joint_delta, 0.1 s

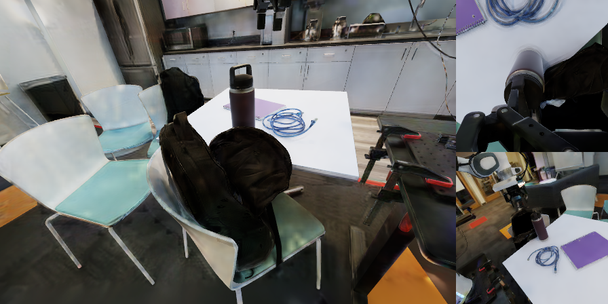R joints 7 0 -9 -119 -1 123 -46, 563 -26 356, 6 -1 -100, -67 74 -5, 88. Camera 405 557 378, 40 -72 -56, -90 -43 -10

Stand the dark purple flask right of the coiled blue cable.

R497589500608522457428500
